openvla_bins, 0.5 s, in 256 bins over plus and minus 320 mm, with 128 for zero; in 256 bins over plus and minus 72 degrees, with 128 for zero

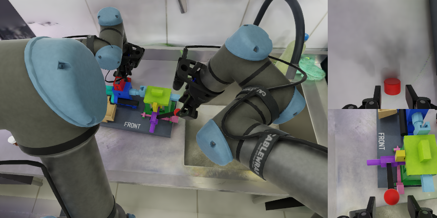R 55 -6 649, -37 38 85, 19 -86 47, 48. L -163 -145 920, 4 48 87, -33 83 -45, 36. Camera 1020, -4 -48 -88

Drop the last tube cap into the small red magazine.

128 128 128 128 128 128 140 128 130 132 128 128 128 104
